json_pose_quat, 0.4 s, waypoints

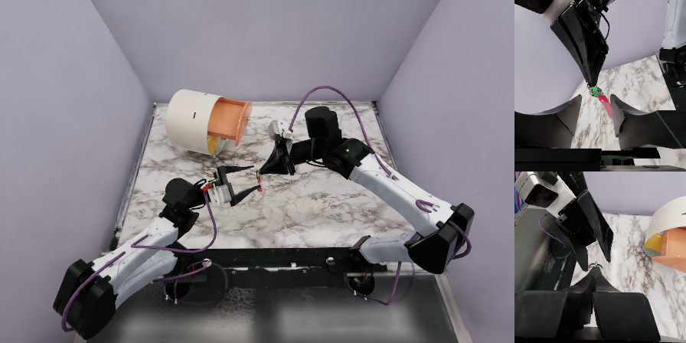R 208 21 299, -11 96 -28, 99 11 -2, 2. L 194 54 273, 22 -95 20, -84 -29 -46, 56. Camera -113 44 852, 49 -1 -87, -1 -100 0
{"right": {"position": [0.208, 0.021, 0.299], "rotation": [0.454, -0.540, -0.589, -0.395], "gripper": 0.002}, "left": {"position": [0.194, 0.054, 0.273], "rotation": [0.320, 0.382, -0.502, 0.706], "gripper": 0.056}}

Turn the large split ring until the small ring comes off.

{"right": {"rotation": [0.453, -0.540, -0.589, -0.396], "gripper": 0.000}, "left": {"position": [0.197, 0.051, 0.273], "rotation": [0.373, 0.340, -0.531, 0.680]}}
